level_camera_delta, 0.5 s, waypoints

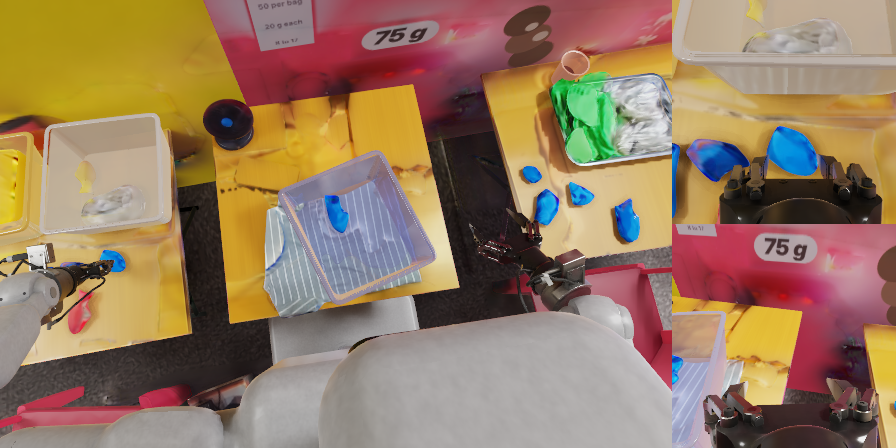R 329 867 219, -31 59 75, 92 -1 39, 88. L -608 1078 151, -6 93 35, 99 0 17, 54. Camera 1129, 0 97 23, 100 0 0

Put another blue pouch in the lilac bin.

L498506498500499500504
